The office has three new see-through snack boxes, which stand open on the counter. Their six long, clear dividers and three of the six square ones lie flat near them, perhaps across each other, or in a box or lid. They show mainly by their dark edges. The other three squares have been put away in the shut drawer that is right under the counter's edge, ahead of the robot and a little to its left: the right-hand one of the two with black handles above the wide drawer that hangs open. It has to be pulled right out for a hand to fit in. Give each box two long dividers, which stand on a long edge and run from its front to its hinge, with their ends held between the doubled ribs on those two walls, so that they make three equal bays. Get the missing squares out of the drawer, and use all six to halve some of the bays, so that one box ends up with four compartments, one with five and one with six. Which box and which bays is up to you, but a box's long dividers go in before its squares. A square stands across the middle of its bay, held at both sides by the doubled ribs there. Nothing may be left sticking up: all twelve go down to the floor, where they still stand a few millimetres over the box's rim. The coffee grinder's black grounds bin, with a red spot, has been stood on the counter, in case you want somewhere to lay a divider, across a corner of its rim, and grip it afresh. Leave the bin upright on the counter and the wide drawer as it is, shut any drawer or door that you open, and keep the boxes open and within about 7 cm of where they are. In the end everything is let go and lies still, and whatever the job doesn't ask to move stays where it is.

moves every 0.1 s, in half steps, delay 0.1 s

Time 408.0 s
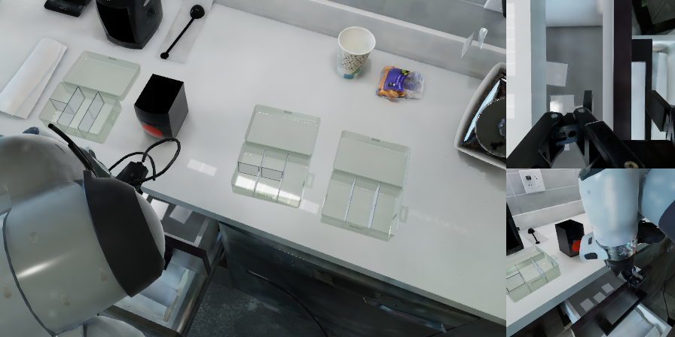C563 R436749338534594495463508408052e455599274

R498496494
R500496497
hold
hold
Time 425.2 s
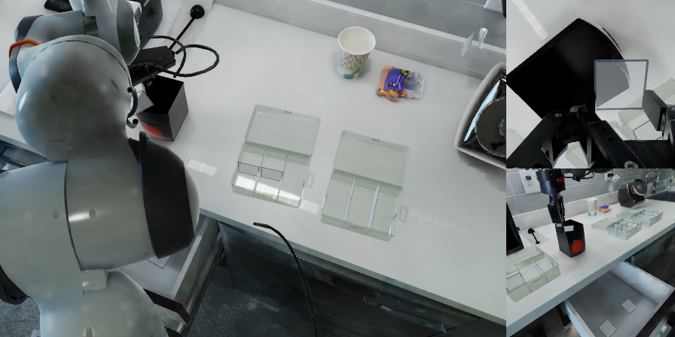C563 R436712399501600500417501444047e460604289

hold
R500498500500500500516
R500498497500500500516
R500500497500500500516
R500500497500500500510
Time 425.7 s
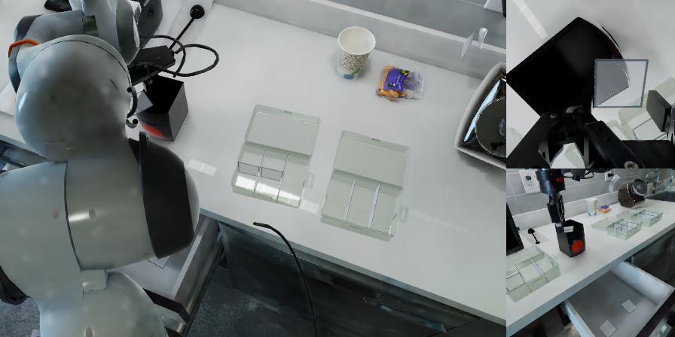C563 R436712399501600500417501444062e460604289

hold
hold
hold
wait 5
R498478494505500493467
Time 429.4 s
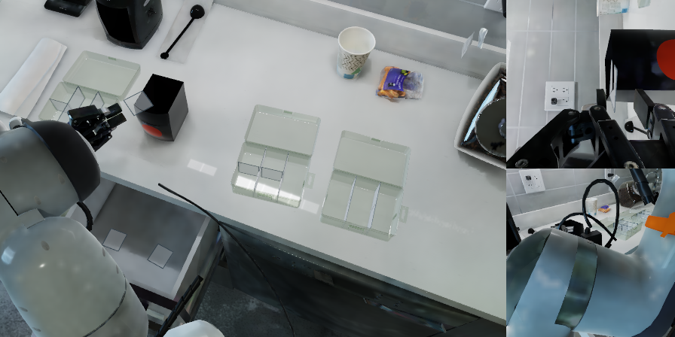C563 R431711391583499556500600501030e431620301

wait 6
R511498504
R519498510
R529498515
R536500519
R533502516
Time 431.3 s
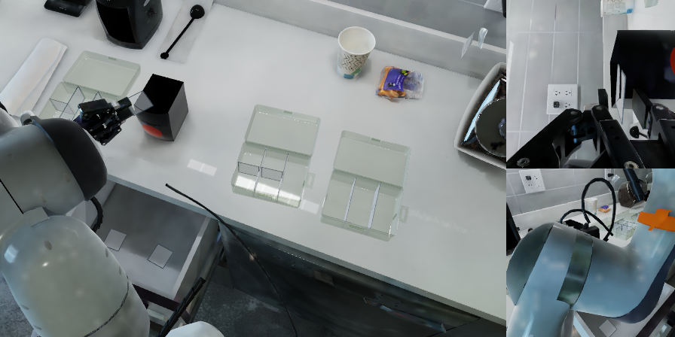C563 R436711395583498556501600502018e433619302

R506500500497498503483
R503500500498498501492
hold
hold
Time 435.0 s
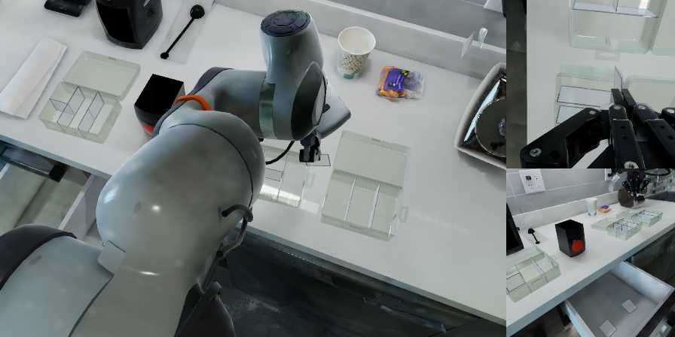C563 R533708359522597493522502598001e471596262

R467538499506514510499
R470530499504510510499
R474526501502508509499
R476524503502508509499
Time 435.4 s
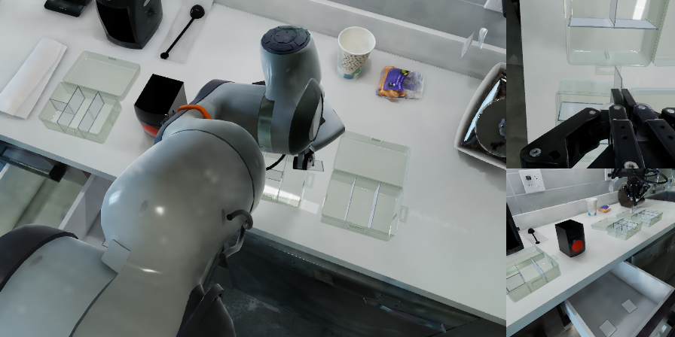C563 R531712358519598495524500597001e471596262

R477522504499508508499
R479522503499508508499
R480520504499506508499
R480522504501506507499
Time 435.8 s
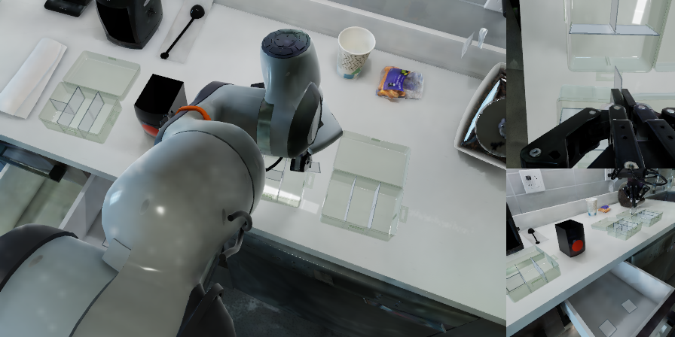C563 R530713358517598496525500597001e471596262

R483520505500506506499
R484518503500504506499
R486514505500506506499
R486514505500506506499
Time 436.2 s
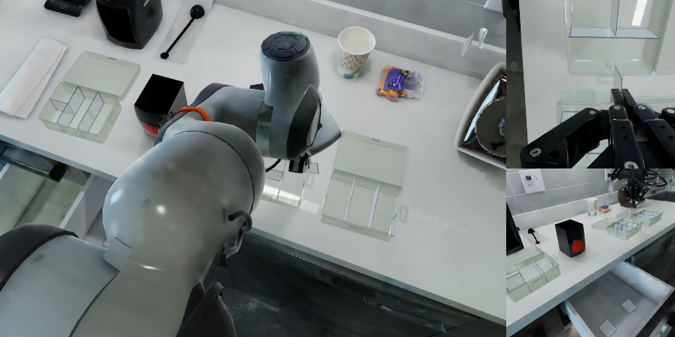C563 R529714358517598496525499597001e471596262

R486514505500506506499
R487514503498506504499
R490512504498504504499
R494508502
R497504503
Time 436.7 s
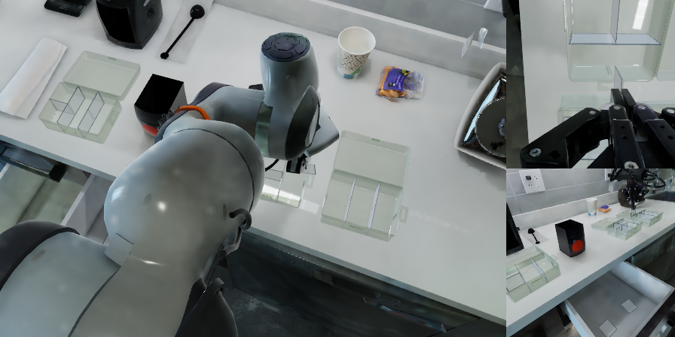C563 R527715359515599496527500596001e471596263

hold
R503496503
R503494503
R503496503
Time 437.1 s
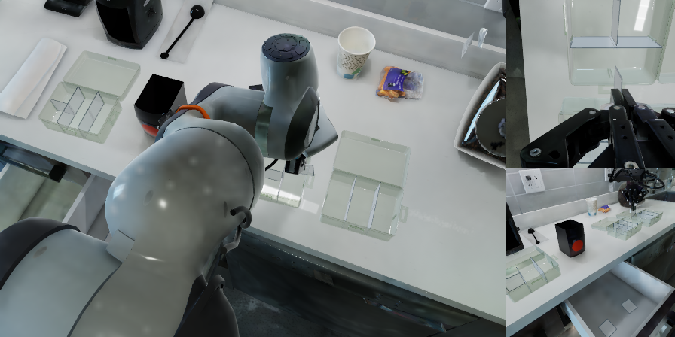C563 R527716359514599496527500596001e471596263

R501496502
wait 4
R496504498
R493508501497500503499
R490512501
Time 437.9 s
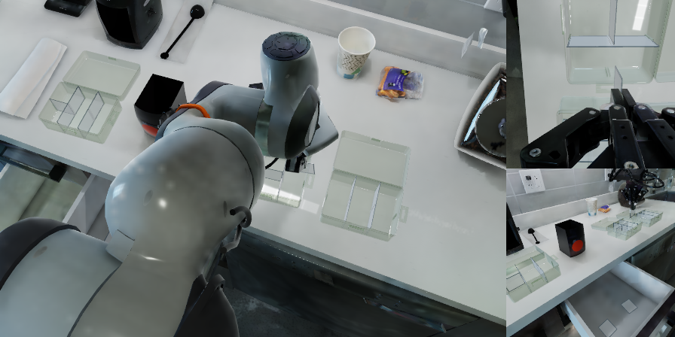C563 R527716359514599496527500596001e471596264

R489514502495500504499
R489514502495500504499
R489514502495500504499
R492510499
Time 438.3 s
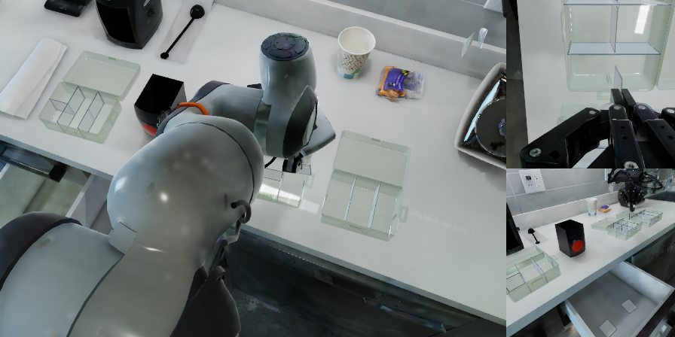C563 R525718360513599495528502596001e472597265

R494508500
R496504498
hold
hold
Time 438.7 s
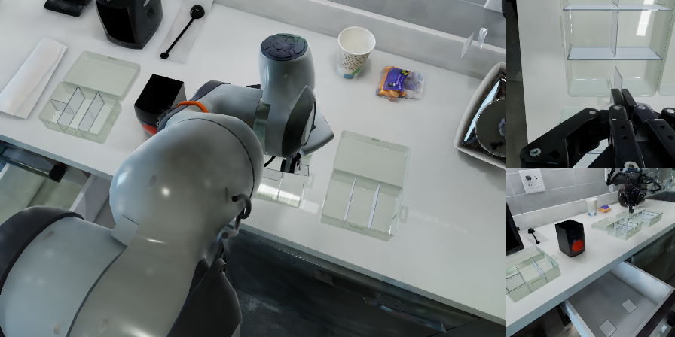C563 R525719360512599494528502596001e472597267

hold
hold
hold
hold
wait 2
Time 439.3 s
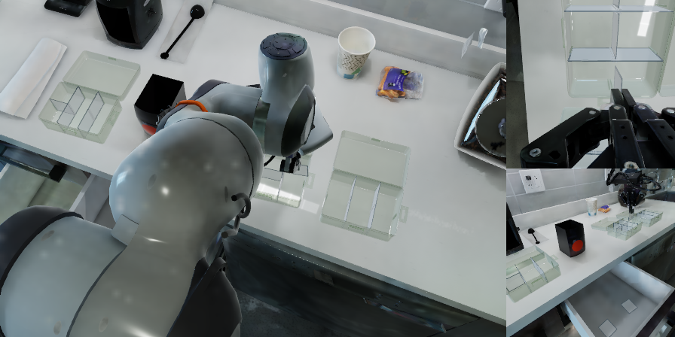C563 R524719360512599493528503596001e472597267

hold
R500500500500500503499
R497500500
R496500501
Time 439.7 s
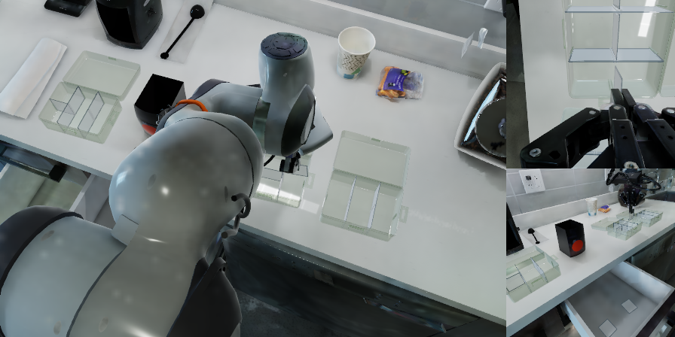C563 R524719360511599493528503596001e472597267

R496502501500498503499
R496502501
R496502501501498504499
R496502501
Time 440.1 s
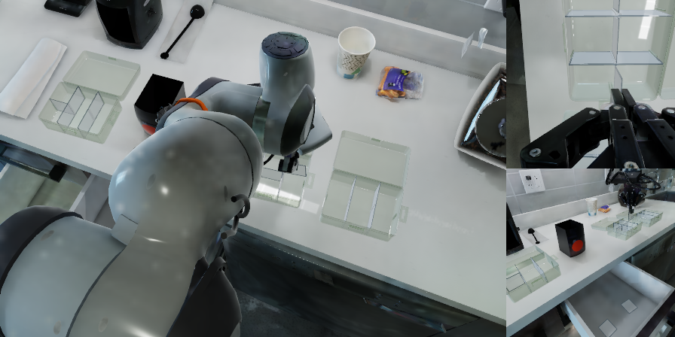C563 R523719360510599493528504596001e472597267

R496502501
R496502501
R496502501
R496502501
R497502500
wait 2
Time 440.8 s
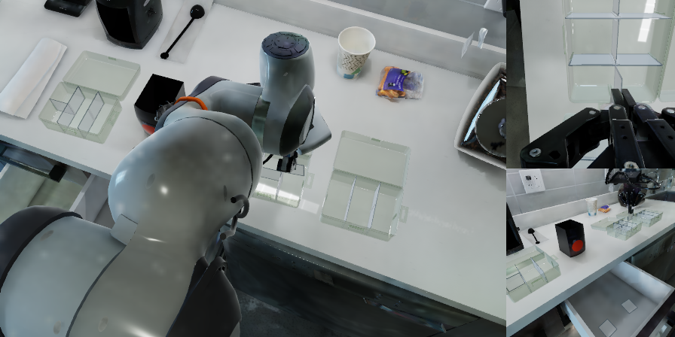C563 R523719360509599494528504596001e472597267

hold
R497502500
R496504501
R496504501501502502499
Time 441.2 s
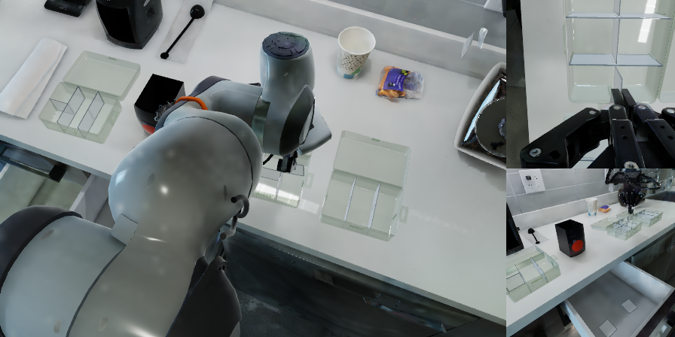C563 R522719360509599494528504596001e472597267

R496504501
R496506501
R497508500
R498510501
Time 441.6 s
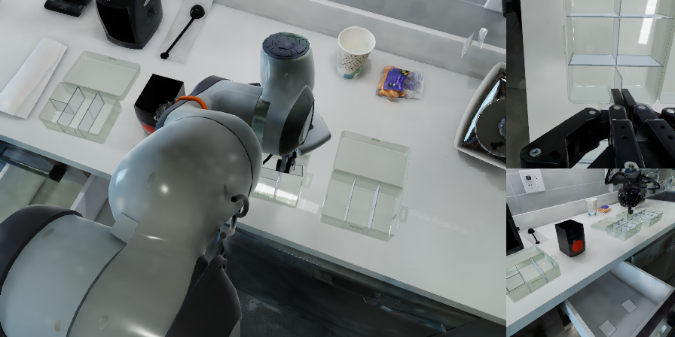C563 R522720360508599493528504596001e472597267

R500512500501500502499
R500512500
R503512500
R504512502504500502499
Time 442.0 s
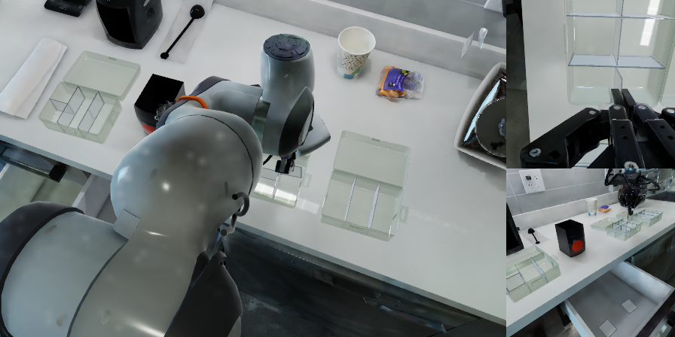C563 R521721360507599493528505596001e472597268

R506514500
R507510502
R510508502
R510506502
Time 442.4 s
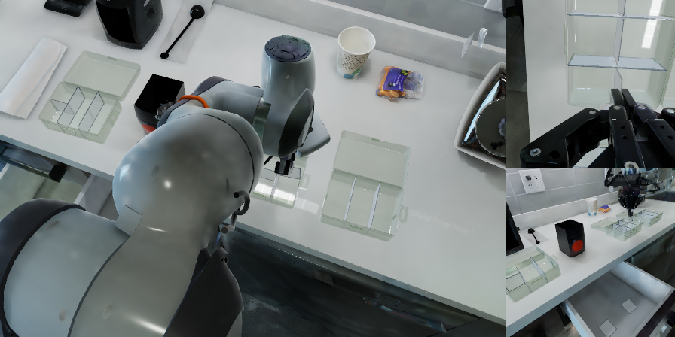C563 R521722360506600492528506596001e472597269

R510504502
R510504502
R508504501
R504504499
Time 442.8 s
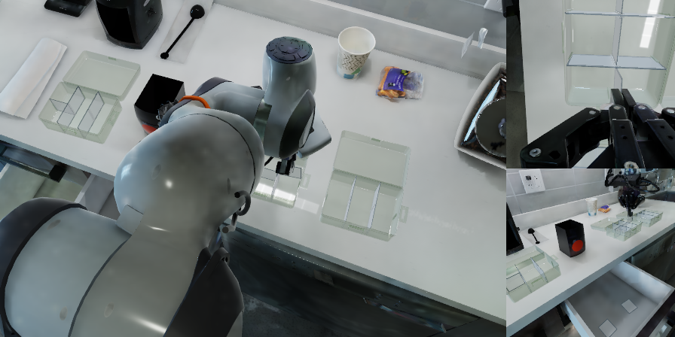C563 R522722360506600494528504596001e472597269

hold
hold
hold
hold
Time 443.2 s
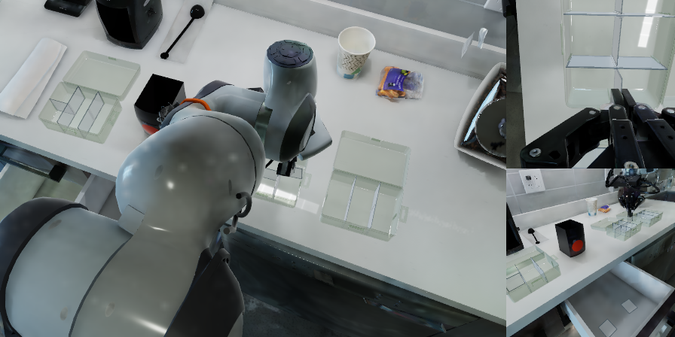C563 R522723360506600495528503596001e472597269

hold
R499500498500502503499
R499502498
R496506498500504503499
R496508498
R496512498500504503499
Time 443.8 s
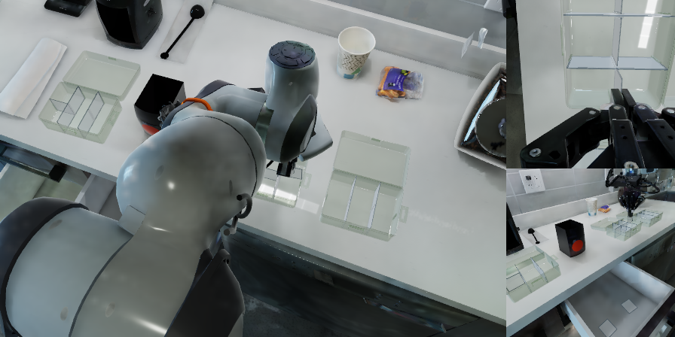C563 R522723360505600495529503596001e472597269

R497516500
R500520500501502504499
R501524502
R501528502501500504499
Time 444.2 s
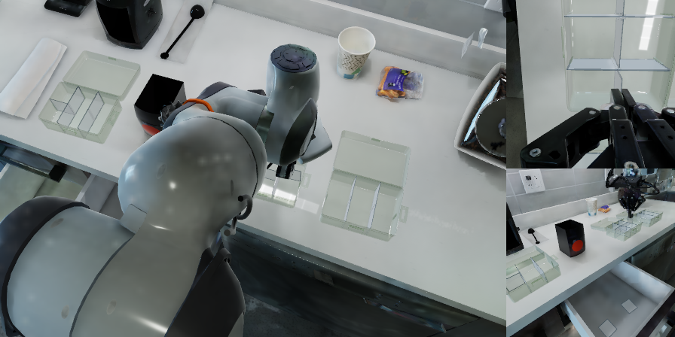C563 R521725360504600496530503595001e473598269

R503530503500500506499
R503530503
R504528502500500506499
R504524502
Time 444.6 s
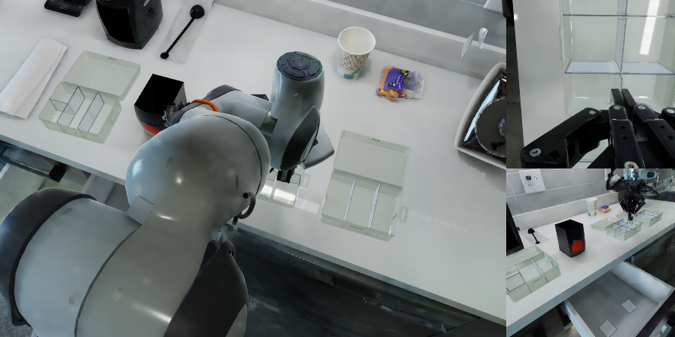C563 R522729360501600496530504595001e473598271

R503520503
R503516503
R501514504501500502499
R501510504
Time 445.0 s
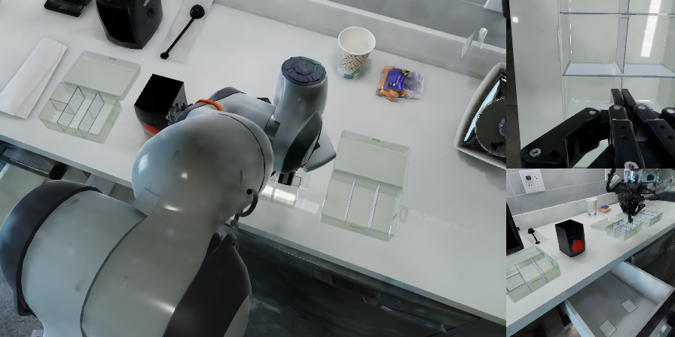C563 R522731360500600496530504595001e474599273

R501508502
R501506502
R500504503
R500504503
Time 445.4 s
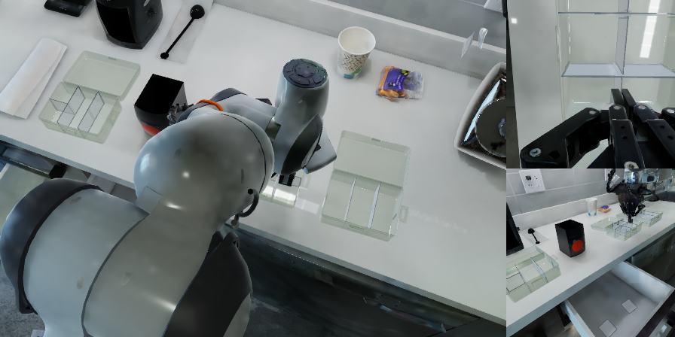C563 R522731360499600497530503595001e474599274

hold
hold
hold
hold
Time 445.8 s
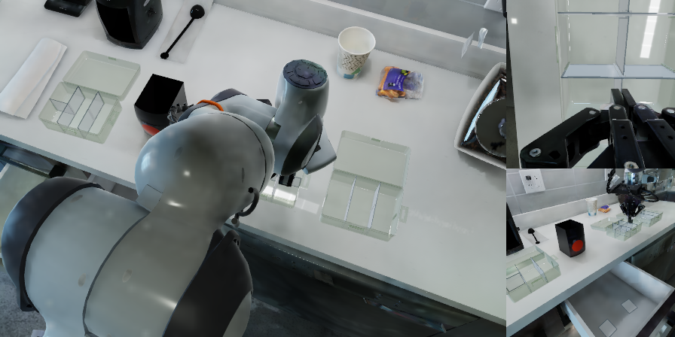C563 R522732360499600497530503595001e474599274

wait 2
R500498503500500500521
R500498503500500500521
R500498503500500500519
R500498503500500500510
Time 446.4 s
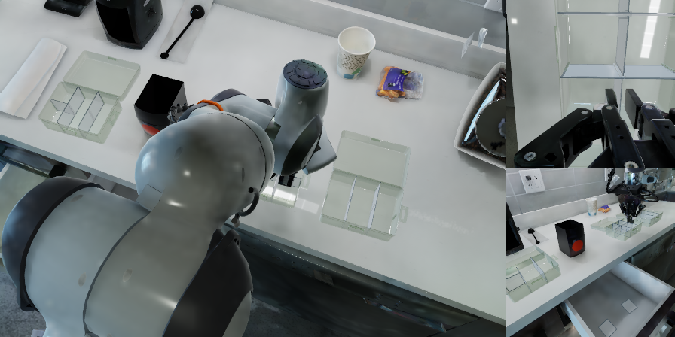C563 R522732360499600497530503595020e474599274

hold
hold
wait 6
R499474498
R500446500
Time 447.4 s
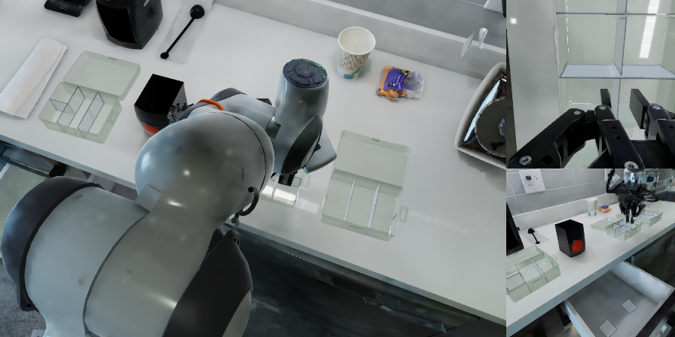C563 R522732360500600497530503595022e474599273

R479434492498468501540
R457430479497438503540
R434446465497406503540
R422464454497386500534
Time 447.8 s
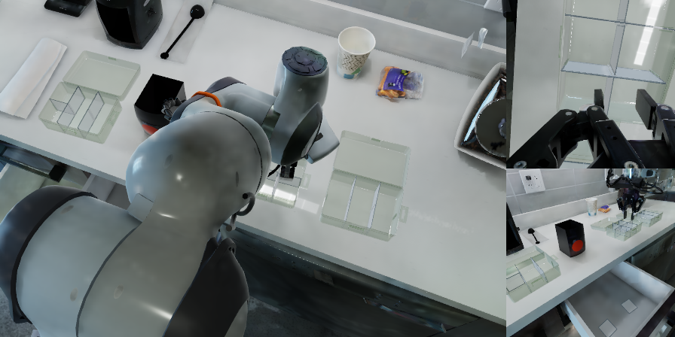C563 R518724362499600497507503600042e473598270

R417480445497376500526
R415490439497372500518
R413490438497370500509
R416490438499368498500
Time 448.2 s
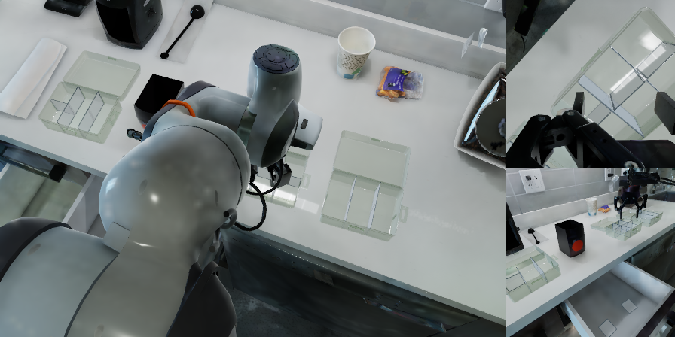C563 R506723358500600495445504584068e470596263

R418488439499368498500
R419488441499368498500
R420488442500368497500
R420490442499368496500
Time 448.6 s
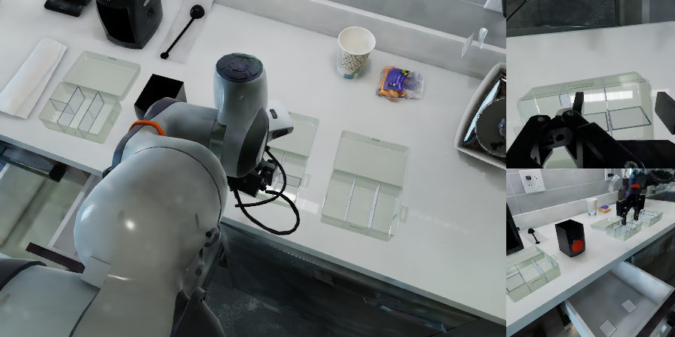C563 R493723353502600495405503531068e469596255

R422490441499368496500
R421490444499368496500
R424490444500368497500
R426490446500368497500
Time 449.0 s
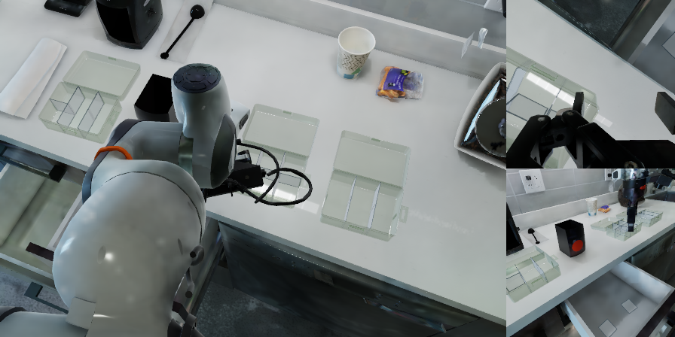C563 R480723348505600496407503464068e469596248

R427492447502368496500
R428496446502368496500
R434502449502376496500
R438510453503382497500
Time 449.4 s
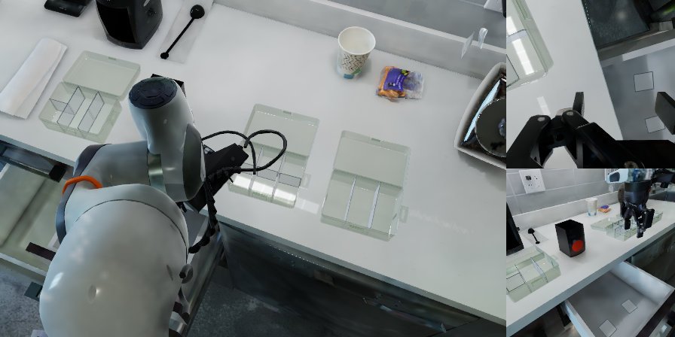C563 R467723342507600499449503414068e472596242

R443518459504392499500
R447524464506398500500
R448532468507404499500
R450538470507406499500
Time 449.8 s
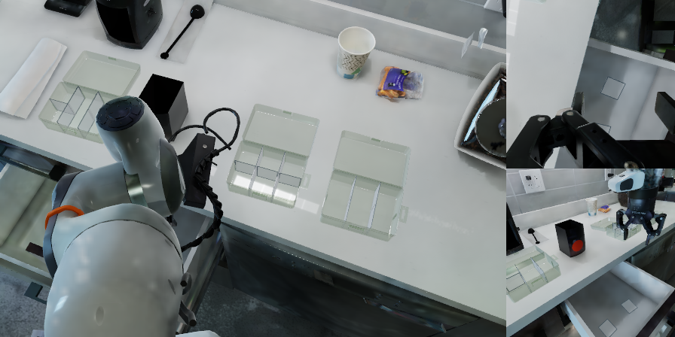C563 R458727337507600501501501400068e475597239

R448542471507406499500
R447544472508406501500
R446544475507406502500e530504513
R446548475506406500500e525502526
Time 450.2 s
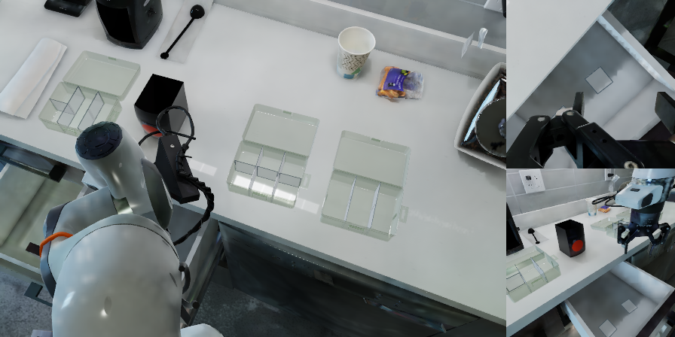C563 R450733333506600506547502412068e478597241

R446558475506406500500
R445568477506408500500
R456602480503426500500
R470634484503444500500
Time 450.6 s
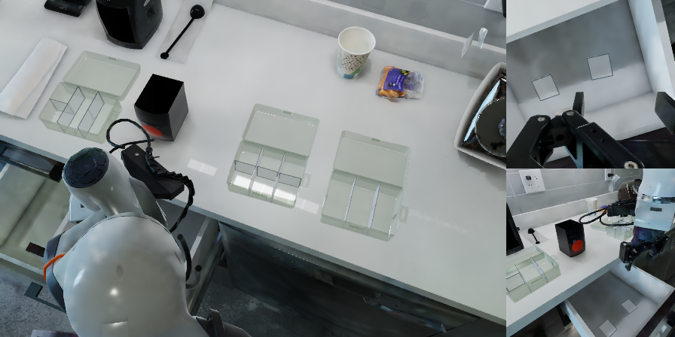C563 R442741330502600510580504441068e476597251

R485658489502466499500
R499672493499480496500
R505670496497490497500
R504662502
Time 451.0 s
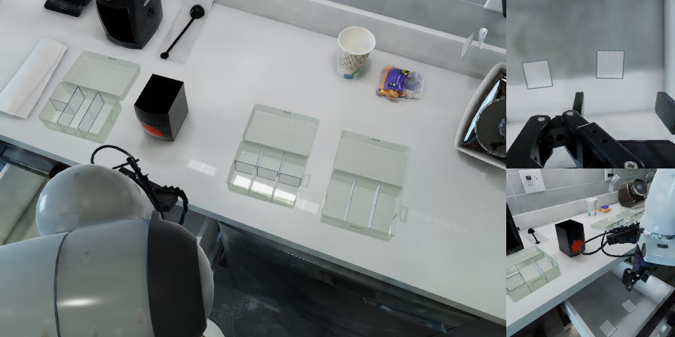C563 R440762328499599511588506453068e459600274

R502632506
R501606504
R498566504
R495534504
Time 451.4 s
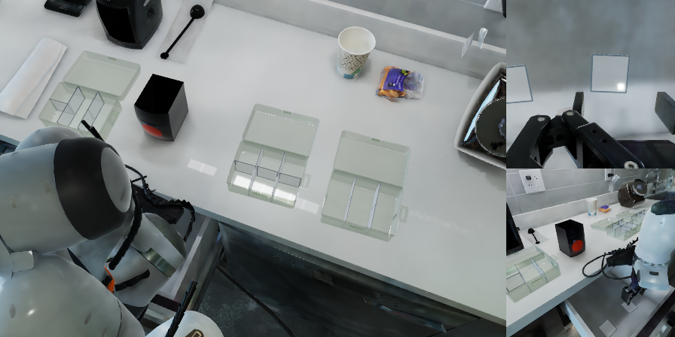C563 R442779329502600510589503455068e441611295

R493510504
R490498501501504504500
R487492498501506504500
R489492496
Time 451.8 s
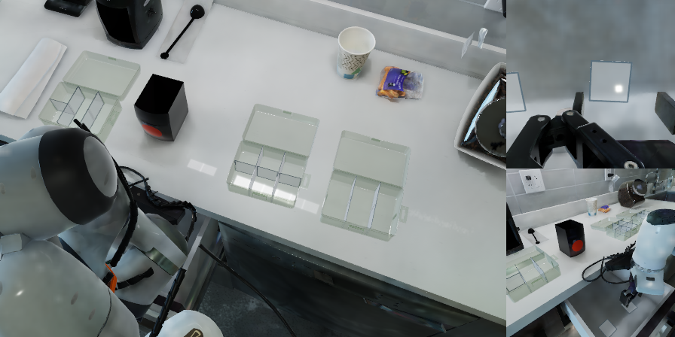C563 R442781330502599510589503454068e437615299

R490494495
R492494494
R493494492
R496494493
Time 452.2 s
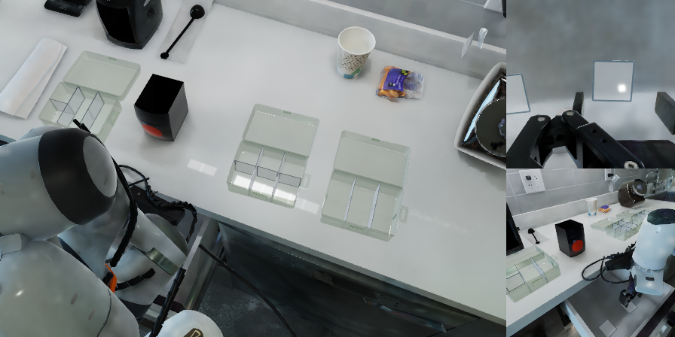C563 R441781330501599510588504453068e437615299

R498496494
R499496496
R500498494
R502498496
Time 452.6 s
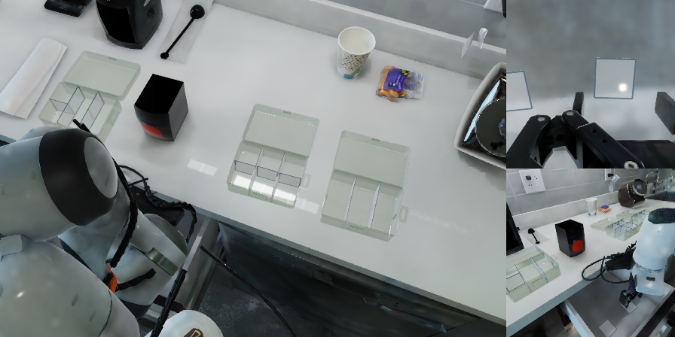C563 R441780329501599510588504453068e437614298

hold
hold
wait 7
R503502503500484497500
R503502503500468497500
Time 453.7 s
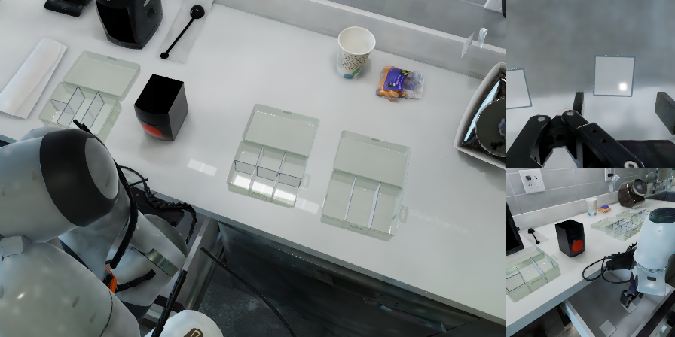C563 R441780329501600510589504454068e438614298

R502500506500444497500
R506500510502426496500
R506502516502416496500
R505502517502412496500
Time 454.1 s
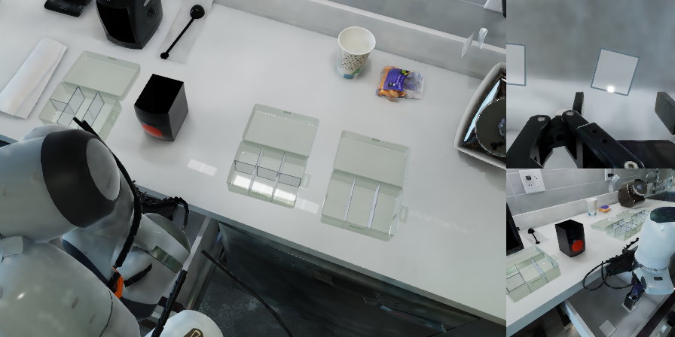C563 R441780328500600508599502483068e438614298

R502506517503410497500
R502508517503408497500
R502510517503406497500
R500514516502406496500
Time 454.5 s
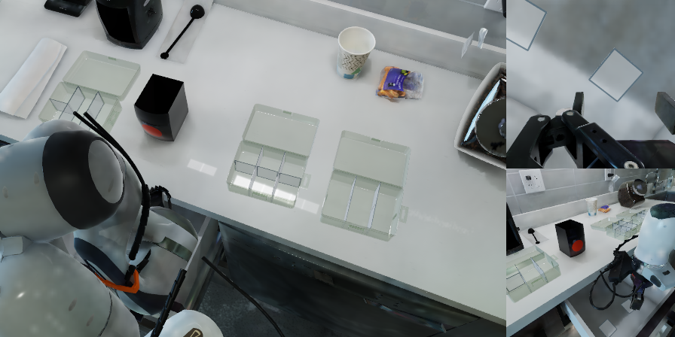C563 R442778329497600508596500527068e439614299

R499516514502406496500
R499516514499406496500
R501516513499406496500e466536525
R502514514500406497500
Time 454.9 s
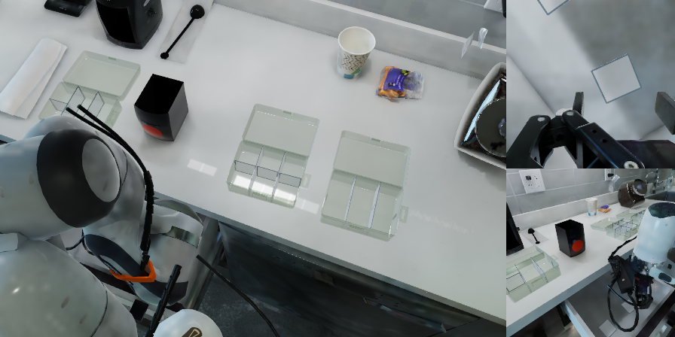C563 R442778330496600506574498567068e437616300

R503514513500406497500
R501516510499406496500
R499516508499404496500
R498516510499404496500
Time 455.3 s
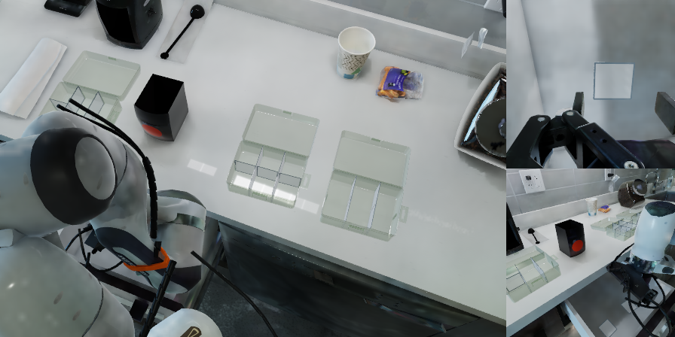C563 R442778331496600505537497593068e436618302

R499518508499404496500e575502538
R501520510498404494500e626492544
R503516516500400497500e630488545
R509500537507396499500e613488534
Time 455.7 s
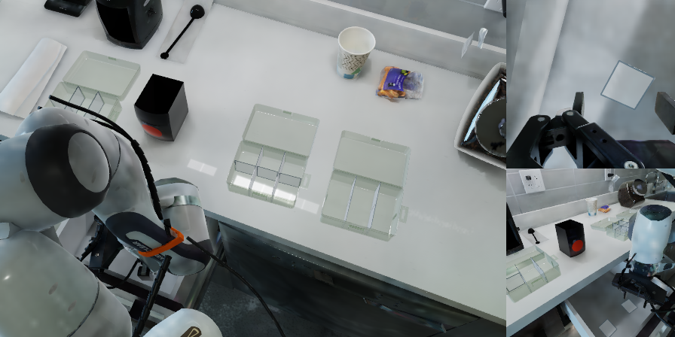C563 R442782326498600496494504600068e437620305

R508486554511400504500
R500488540507406502500
R488500516502408499500
R482512500497408497500
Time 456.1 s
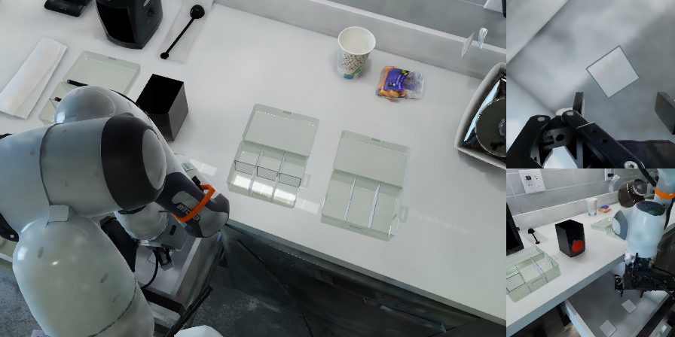C563 R445778335498600502447498585068e449618308

R482516495496416495500
R486518491495426497500
R492518488492444497500
R494520484490458498500
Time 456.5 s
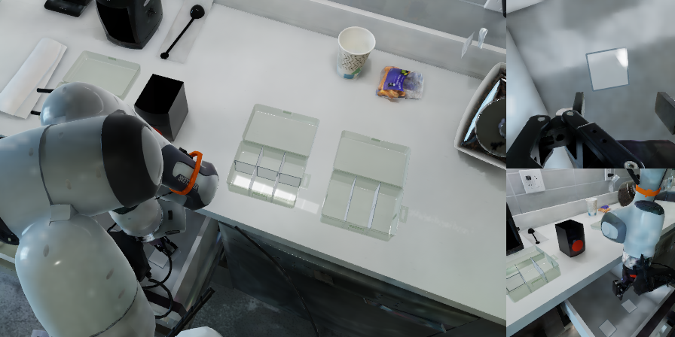C563 R443778337500600504418498558068e448619307

R497522481490474498500
R496522477489486499500
R497524476489492499500
R499524474489494499500
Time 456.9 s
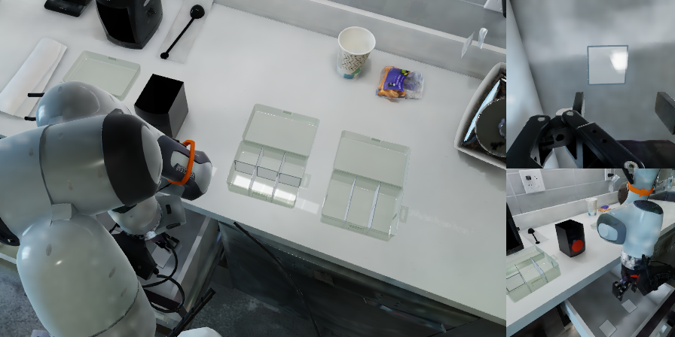C563 R443778337500600504414498551068e447619308

R498524473489494499500
R498524473489496499500
R496520477489496499500
R497514484492498499500
